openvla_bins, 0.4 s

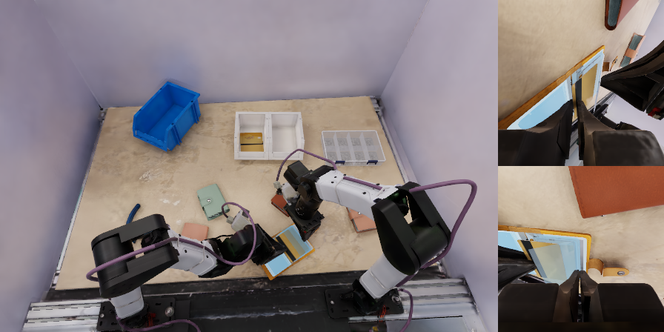R 165 209 860, -12 62 77, 83 -36 42, 0. L 93 245 847, 66 -4 75, 51 -72 -48, 5. Camera 864, -1 -54 -84

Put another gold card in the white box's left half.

128 128 128 128 128 128 0 124 126 121 128 127 128 0
